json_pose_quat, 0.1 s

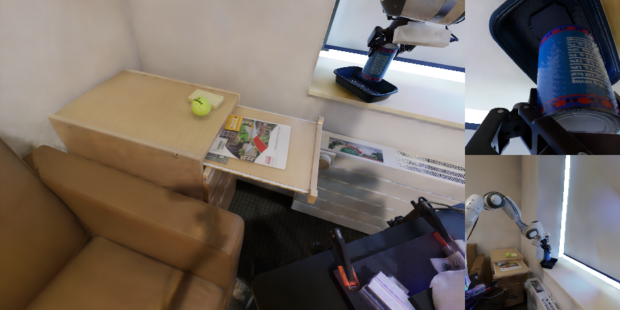R 657 -342 147, 40 -21 -89, 47 88 0, 75. Camera 61 408 451, 65 -26 -71, -31 -95 5
{"arm": {"position": [0.657, -0.342, 0.147], "rotation": [0.224, 0.234, 0.945, -0.054], "gripper": 0.075}}

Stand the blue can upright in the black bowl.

{"arm": {"position": [0.666, -0.347, 0.149], "rotation": [0.233, 0.232, 0.943, -0.057], "gripper": 0.034}}
